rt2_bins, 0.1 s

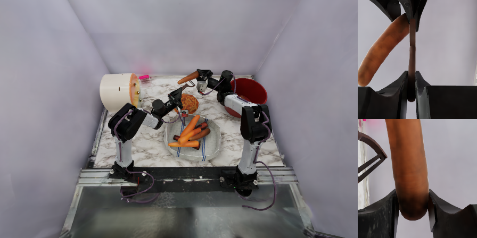R 552 -49 245, 44 90 0, 24 -12 96, 38. L 454 41 201, 66 -73 17, 13 -12 -99, 10. Camera -110 16 853, 49 3 -87, 7 -100 0

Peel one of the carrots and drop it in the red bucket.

0 128 128 128 128 128 128 255 128 128 129 128 128 128 255
